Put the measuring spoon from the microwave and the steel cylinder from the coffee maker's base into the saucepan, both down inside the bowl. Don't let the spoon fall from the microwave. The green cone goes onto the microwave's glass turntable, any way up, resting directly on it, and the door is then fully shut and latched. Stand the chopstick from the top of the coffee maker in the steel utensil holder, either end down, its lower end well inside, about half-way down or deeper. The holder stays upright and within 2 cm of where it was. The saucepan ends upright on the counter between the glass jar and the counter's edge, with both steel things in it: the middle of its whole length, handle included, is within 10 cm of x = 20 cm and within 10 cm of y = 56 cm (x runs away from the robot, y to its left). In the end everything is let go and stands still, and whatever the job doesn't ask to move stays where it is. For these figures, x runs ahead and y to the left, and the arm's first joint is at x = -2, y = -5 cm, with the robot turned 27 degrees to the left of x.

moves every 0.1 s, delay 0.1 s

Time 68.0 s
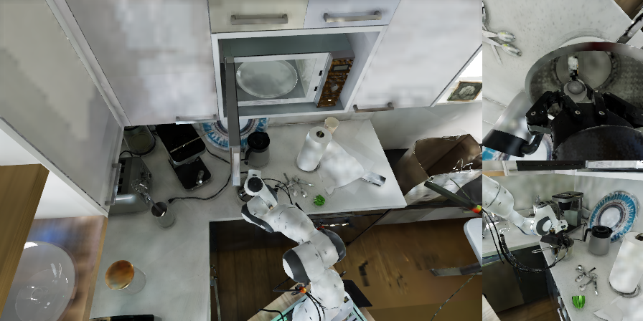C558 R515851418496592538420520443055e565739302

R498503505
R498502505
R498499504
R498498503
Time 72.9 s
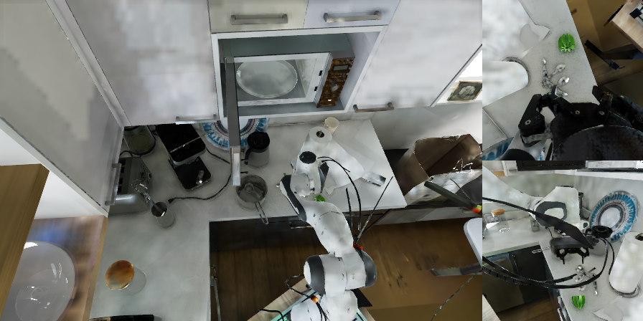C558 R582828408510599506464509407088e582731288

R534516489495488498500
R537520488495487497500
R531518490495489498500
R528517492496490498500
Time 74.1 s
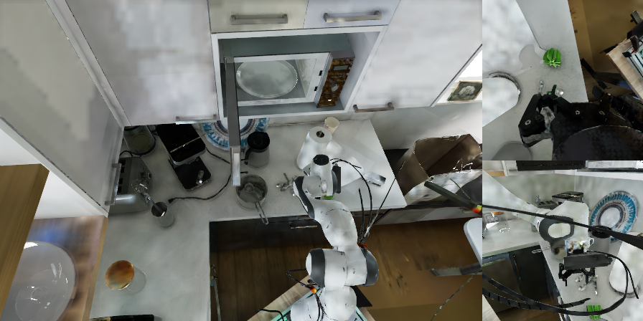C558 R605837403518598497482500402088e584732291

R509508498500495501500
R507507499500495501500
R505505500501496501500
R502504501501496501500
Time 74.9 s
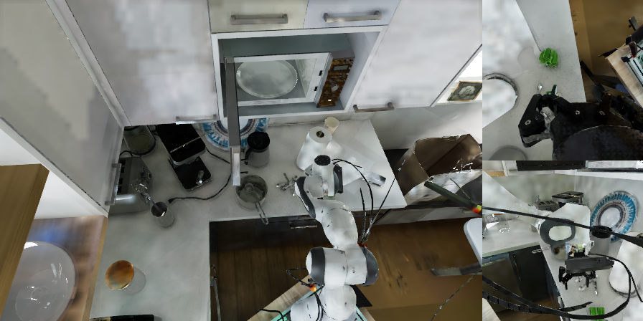C558 R608838402519598495486498401088e584732292

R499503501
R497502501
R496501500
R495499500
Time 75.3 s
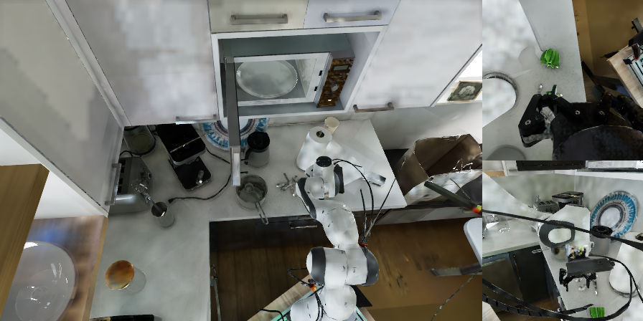C558 R608840402519598497488499401088e585732292

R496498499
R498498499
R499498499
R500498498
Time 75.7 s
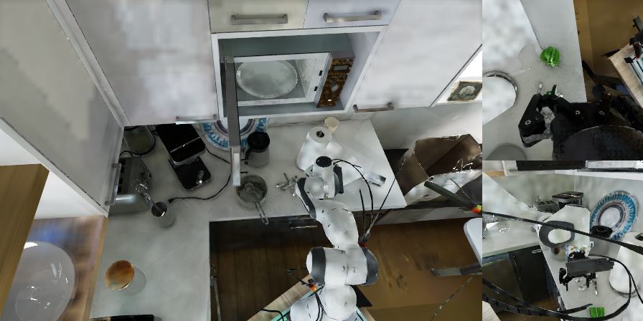C558 R607840403518598497488499401088e585732292

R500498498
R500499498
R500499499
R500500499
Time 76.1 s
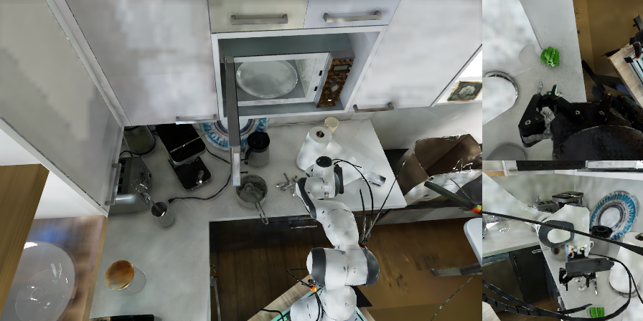C558 R607839402517598498488500401088e585732292

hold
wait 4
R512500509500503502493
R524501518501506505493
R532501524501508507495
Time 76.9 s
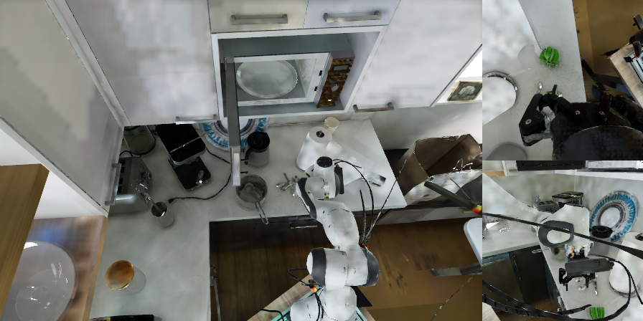C558 R608839402516599498487500401083e585732292

R540502532502509507500
R543504538501510508500
R539506538500509507500
R535518536499508506500
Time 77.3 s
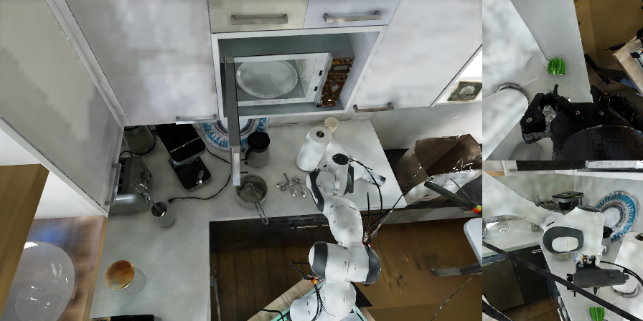C558 R618838408506600501477502403081e588734296

R529527531498506505500
R522530526498504504500
R514531520497502502500
R508528516
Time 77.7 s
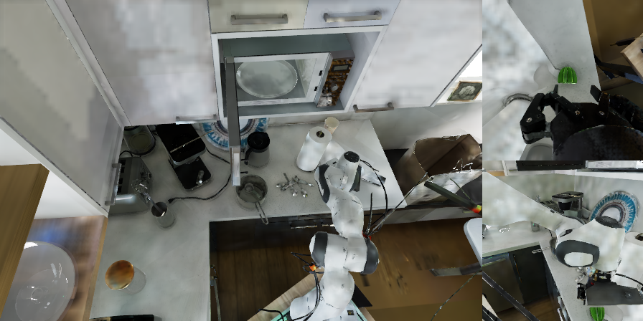C558 R626845414500600501470500404081e590739305

R504525514
R503521512
R502518511
R502516511
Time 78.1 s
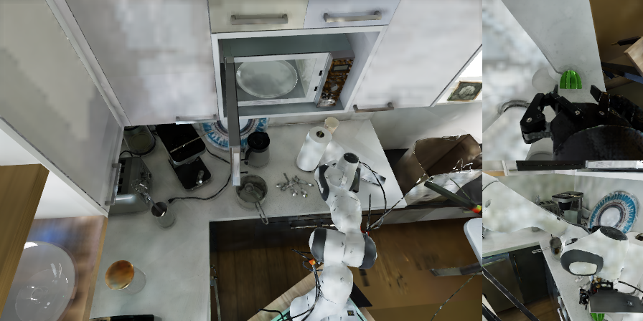C558 R627851415500600499470499405081e591741309

R502515510
R501515509
R501515509
R501514508
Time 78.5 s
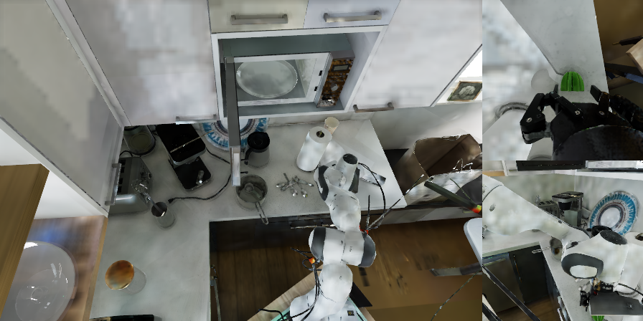C558 R627853416500600499470499405081e591742311

R501512508
R501509508
R501507507
R500506507
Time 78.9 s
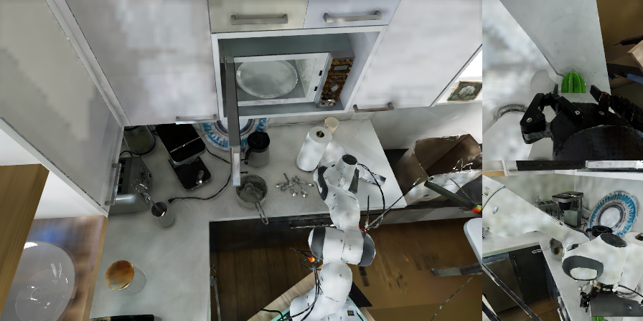C558 R627855416500600499470499405081e591743311

R500506507
R501505507
R501504506
R501502505
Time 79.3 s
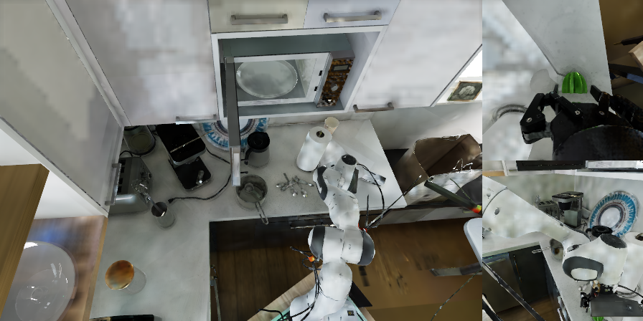C558 R627856417500600499470499404081e591743312

R501500504
R501499502
hold
R500499498
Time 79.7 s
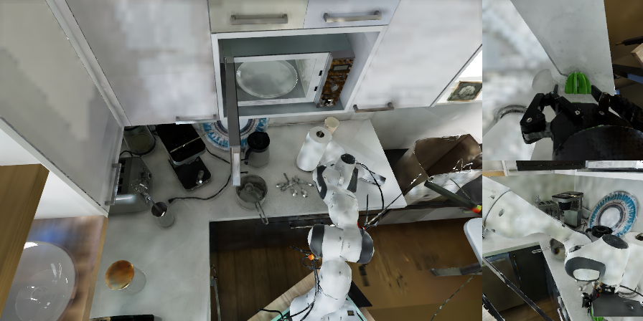C558 R627856418501600499471500404081e591745313

R500499497
R499499497
R499499497
R499499497
R499499497
R499499497
R499499497
R499499497
R499499498
R499499498
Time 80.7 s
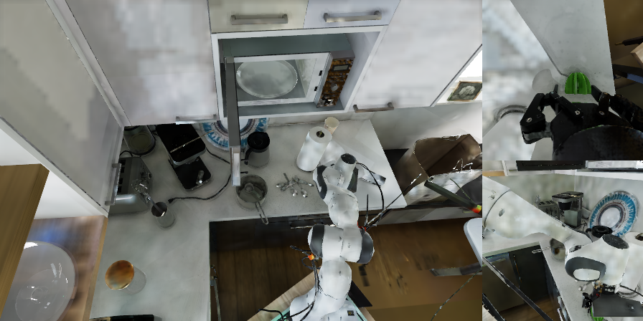C558 R627857418500600499471499404081e591745314

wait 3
R500499499501500500460
R500499499501500500460
R500499499500500500460
R499500499500500500460
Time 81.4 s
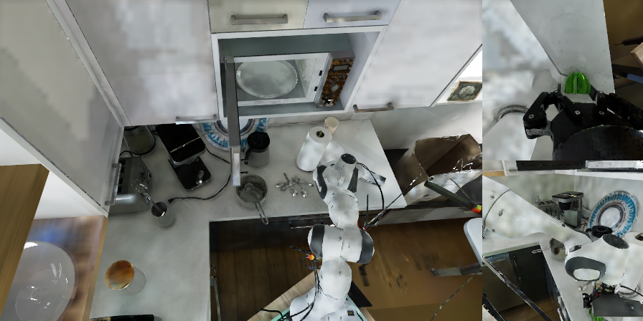C558 R627856418500600499470499404058e591744313

R499500498500500500460
R499501498500500500460
R499501499500500500460
R500501499500500500460
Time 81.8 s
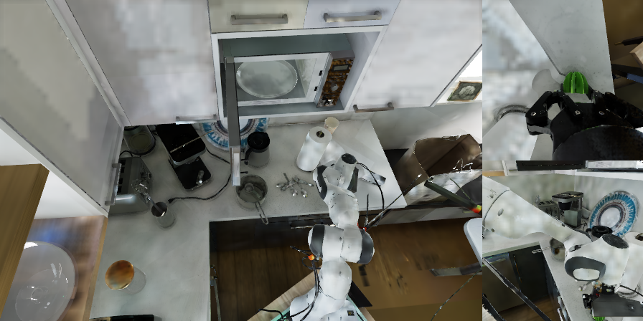C558 R627856418500600499470499404056e591744313

hold
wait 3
R499477500501501500490
R498454500
R493432497504503504490
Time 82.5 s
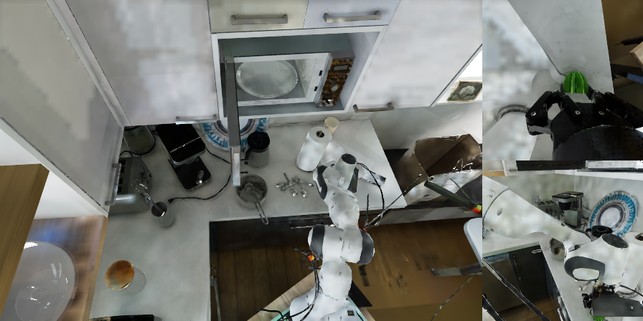C558 R627855418500600499470499404056e591743312

R489418493507505507490
R483414492510508510490
R478417490512509512490
R472423492512510513490
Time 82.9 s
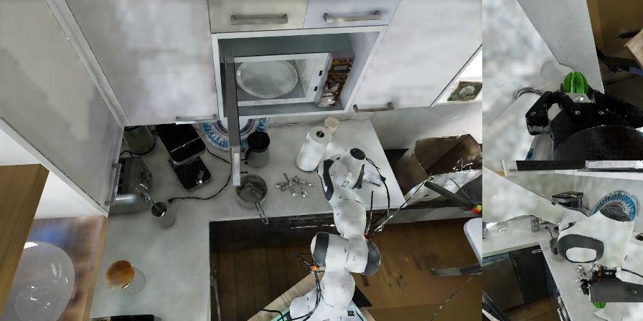C558 R624833417493599507467505406056e591737302

R466428494512511513490
R462431499511511513490
R460433503511511513490
R459434506510510513490
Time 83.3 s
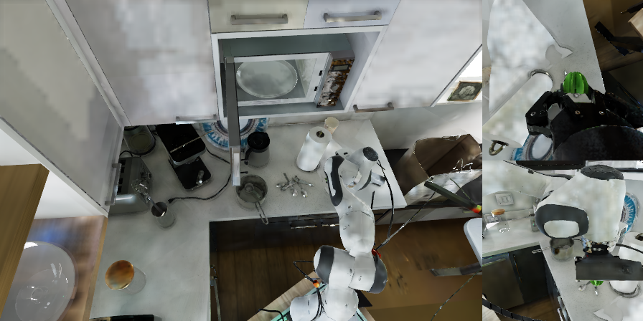C558 R615810417481596522458512410056e590731289

R459435507510510513490
R459435508510510513490
R460434509510510513490
R460433511511510513490
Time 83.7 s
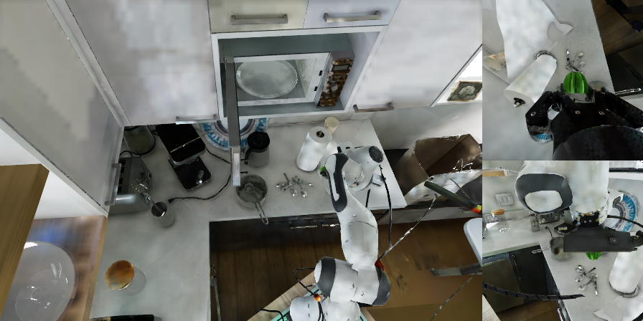C558 R601788419470588536449517416056e588728278

R461431513511511513490
R462430516512511513490
R463430517512511513490
R463430518512511513490
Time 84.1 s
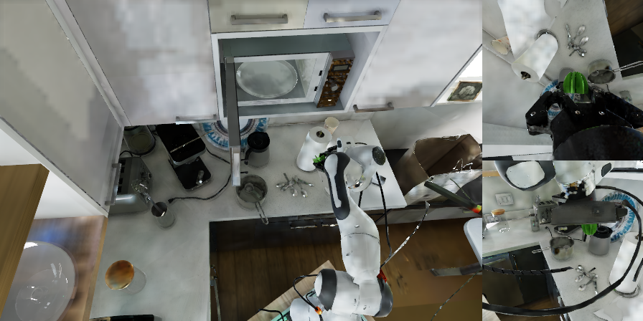C558 R588767420462578549440519423056e587727271

R464430519512511513490
R464429519512511513490
R463429520512511514490
R463429520512510514490
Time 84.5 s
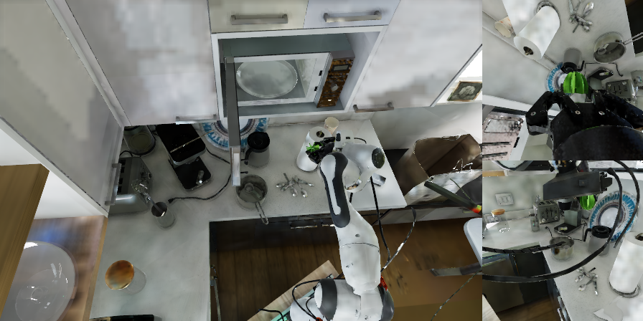C558 R578750422458568560432520430056e586727266

R463429520512510514490
R463429521512510514490
R463428523512510514490
R462430528512510515490
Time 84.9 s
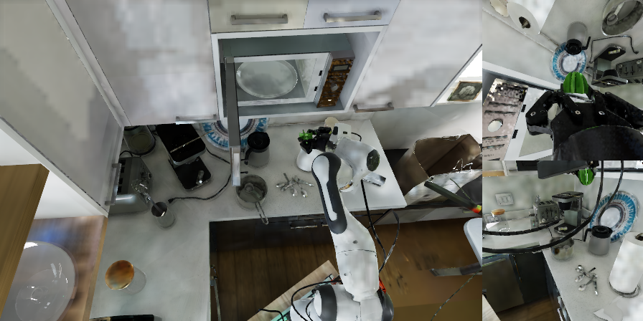C558 R565727426456552573423519440056e585727264

R462431533513510516490
R463438546514511517490
R463445558514511518490
R470463567512510516490
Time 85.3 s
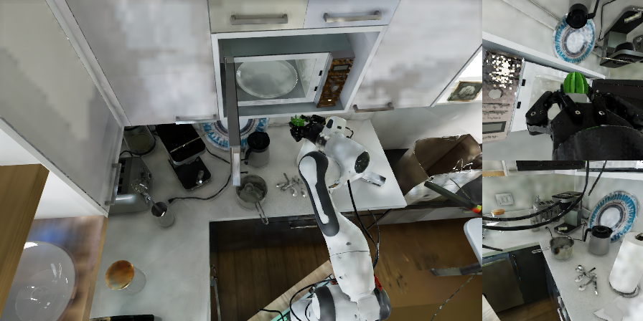C558 R554708431457534584415515450056e583727268

R476478571510508514490
R482487572509507512490
R489490558507505509490
R489491556507505509490
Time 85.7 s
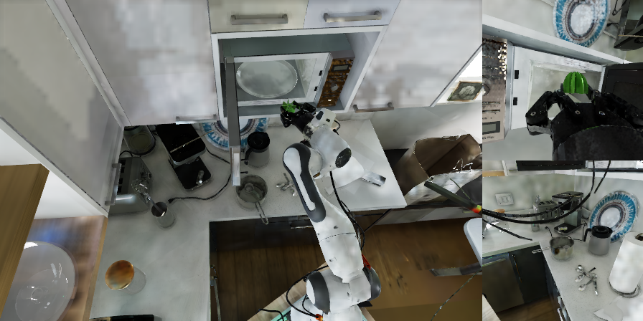C558 R548705444460523588411510456056e581728278

R488490556508504509490
R486491559509504510490
R487493551507503508490
R486495554507503506490
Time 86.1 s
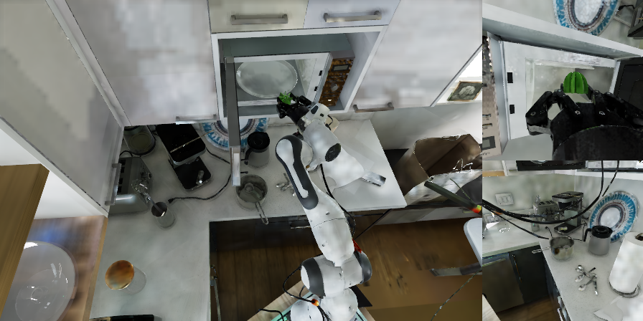C558 R545704457462515591408505461056e578732291

R485495556507503506490
R484493557507503506490
R485494551506503505490
R486497547505503504490
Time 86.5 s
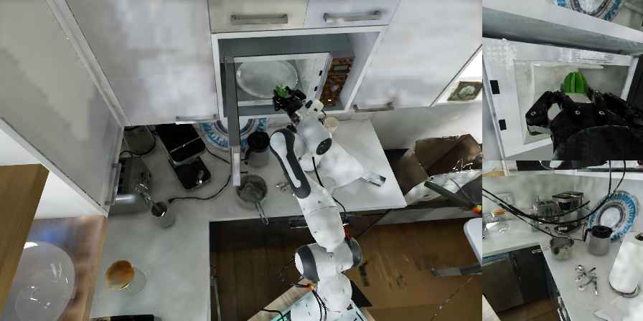C558 R542705467463510592407502463056e575737301

R487498542505502503490
R488498537504502502490
R488499533504502502490
R489499528503501501490
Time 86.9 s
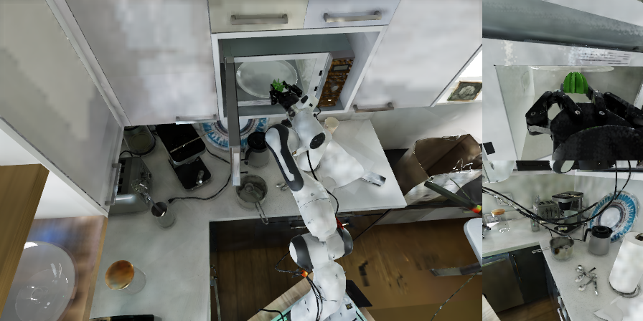C558 R540706477465507593406500465056e573744312

R488500524503501501490
R488500521
R488500520
R487501519
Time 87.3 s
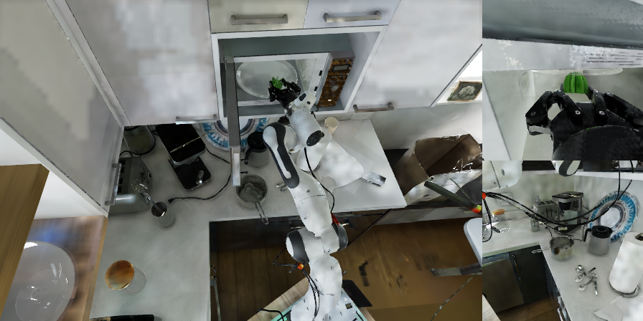C558 R539706481466505594406499466056e571749318

R487502518
R488503515
R488503512
R488502509
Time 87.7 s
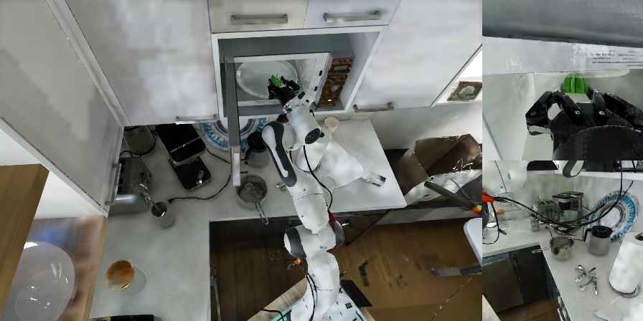C558 R539706483466505594406499466056e570753321

R489502507
R489502506
R489503506
R491501505
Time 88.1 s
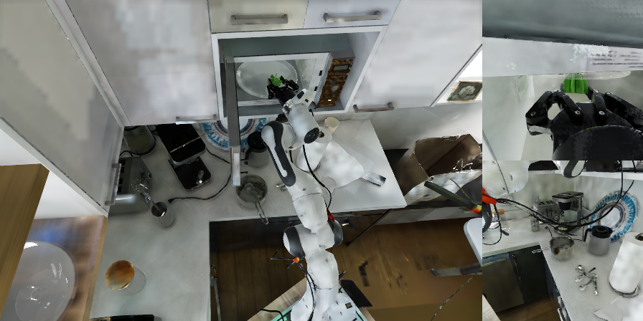C558 R537707485466505594406499466056e570755323

R494497503
R497497501
R499496500
R500496499
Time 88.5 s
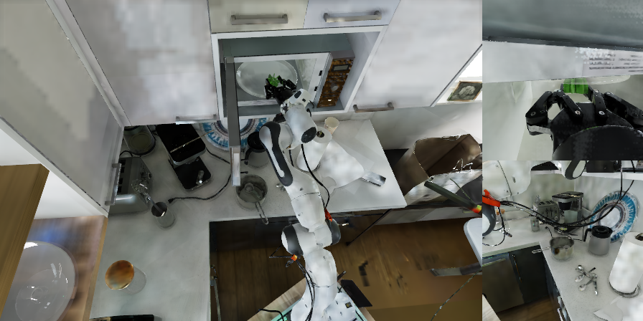C558 R536708485466505594406500466056e569757325

R501496499
R501496499
R501496498
R501496498
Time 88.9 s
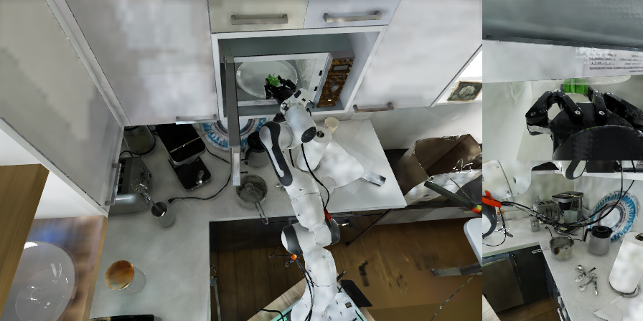C558 R536707486466505594406500466056e569758325

R501497498
R501497499
R501498499
hold
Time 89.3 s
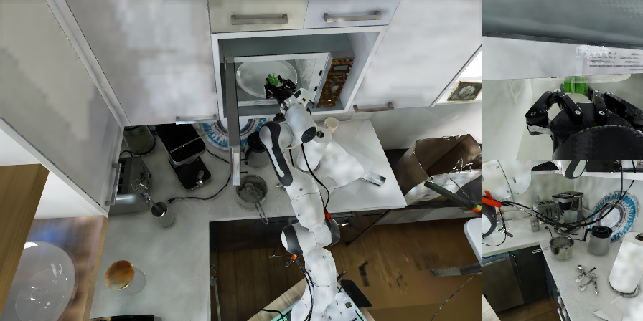C558 R536707485466505594406500466056e569758325

hold
hold
hold
R501500499501500500522
R501500499501500500522
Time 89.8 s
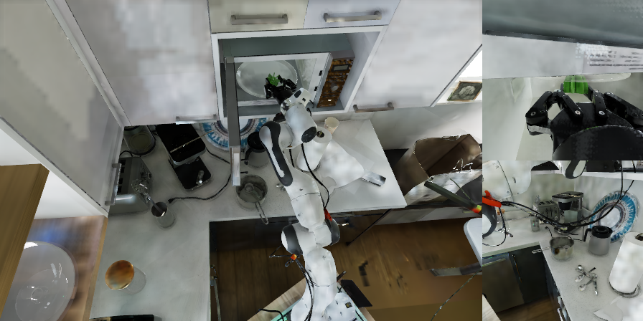C558 R536707485466505594406500466056e569758325

R501500499501500500522
R501500499501500500515
R500500499500500500506
hold
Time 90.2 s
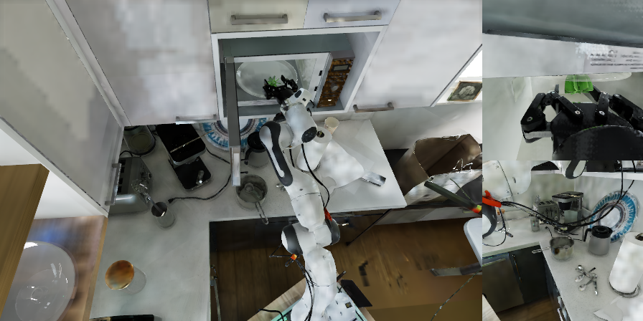C558 R536706485466504594406500466078e569758325

hold
hold
hold
hold
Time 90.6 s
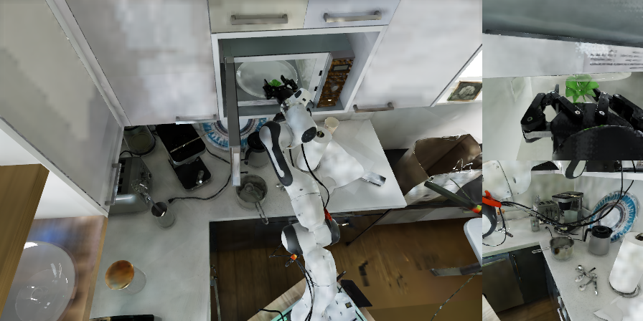C558 R536706485466504594406500466078e569758325

hold
hold
R505499485
R509498472
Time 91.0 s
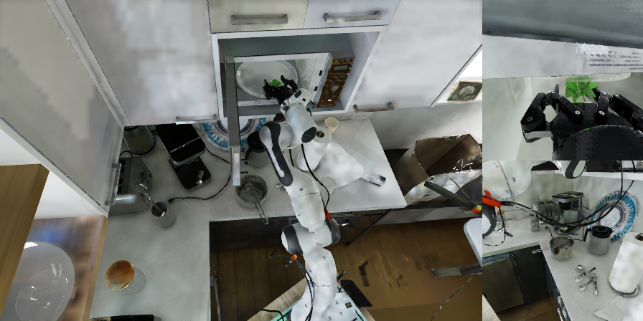C558 R536706485466504594406500466078e569756324

R513497458
R510499461
R509501455497499499460
R509505452496500499460
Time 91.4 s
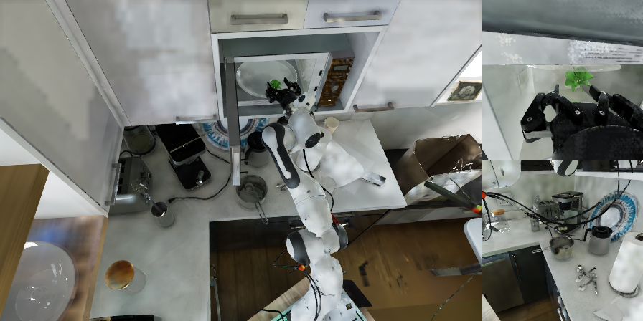C558 R538704477466502594406501466076e572746314

R511508449496501499460
R511508460496501499460
R509509458495501499460
R508509457494501500460
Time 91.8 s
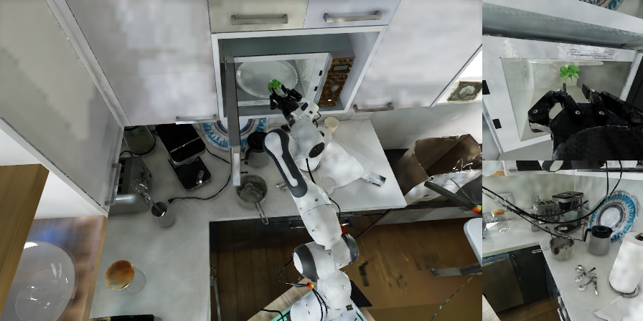C558 R539703463465504594406502465036e575736299

R506509453494501500464
R507506462495501501473
R505505460495502502483
R504505459494502502493
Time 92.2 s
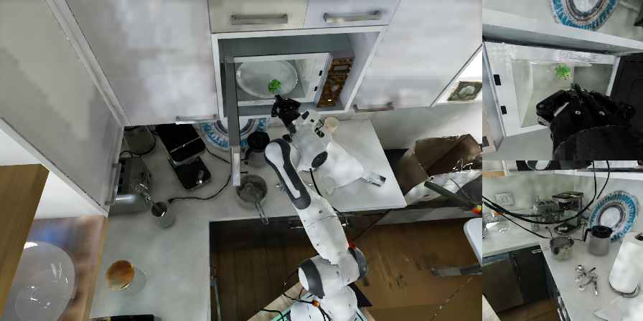C558 R539704453465508593407503464003e577731288

R502505455494502502500
R504503465495502502500
R504503462495502502500
R504502461494502502500
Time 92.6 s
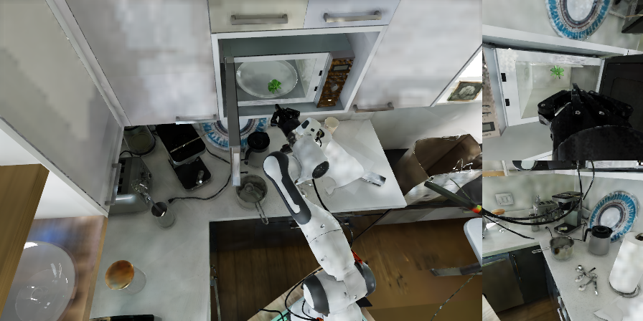C558 R537705439465512593407504464000e579728274

R503503457493502502500
R506502467494502502500
R506502464493502502500
R507502462493502502500
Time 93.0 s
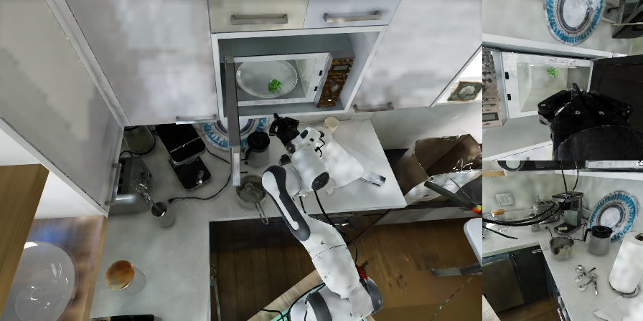C558 R535706427465516592407504464000e579727262

R506502458492502502500
R507500467493502502500
R507499465493502502500
R507499464493503502500
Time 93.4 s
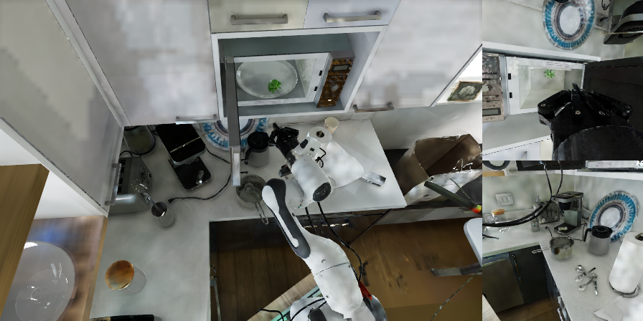C558 R534707417465520592407504464000e579727252

R506499460493503502500
R507497469494503503500
R507497466494503503500
R507496464494503502500
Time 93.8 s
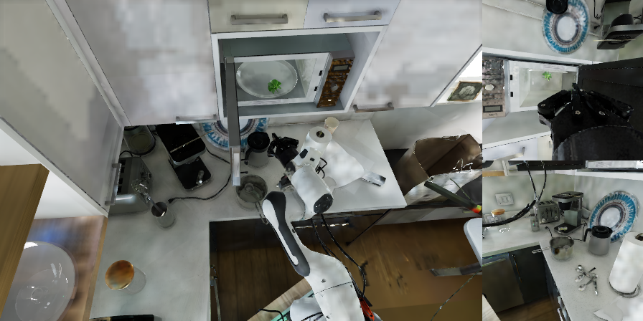C558 R533708405465524591407504463000e579730241

R506496459493503502500
R507494468494503503500
R507493466494504503500
R506494464494504503500
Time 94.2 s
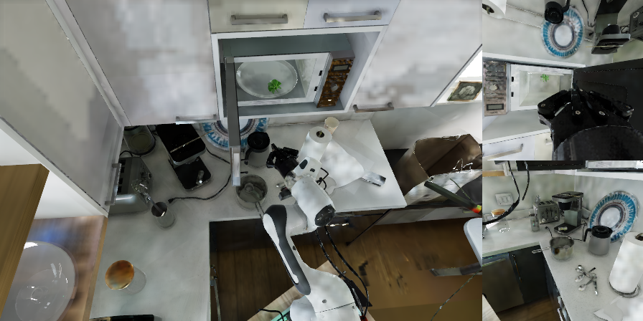C558 R532709392465529589407504463000e578734230

R505494460494504502500
R506493469495504503500
R503492467495505503500
R500492466495506503500
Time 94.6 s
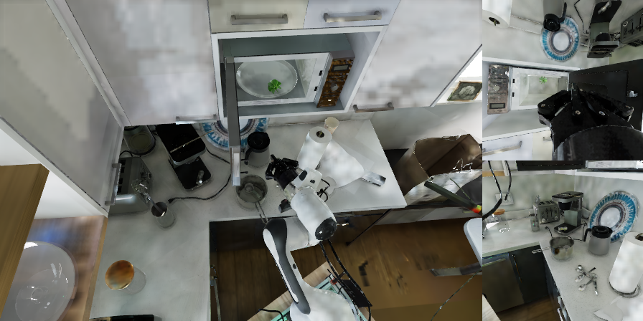C558 R530710382466533588407504462000e578738222

R496492462494507503500
R499490471495506503500
R494489472496508503500
R489489473496510503500
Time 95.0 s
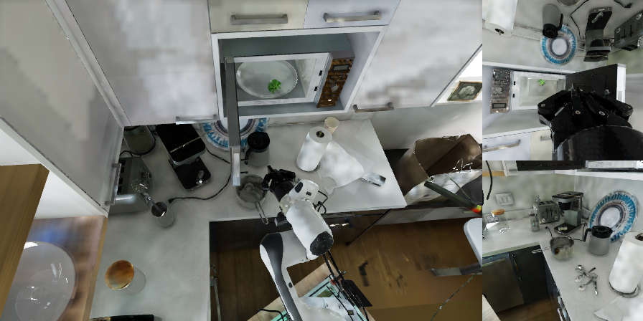C558 R527711371468537587407504464000e575743214

R482490471496512503500
R487488479497510504500
R481485482498512504500
R477483485498514504500
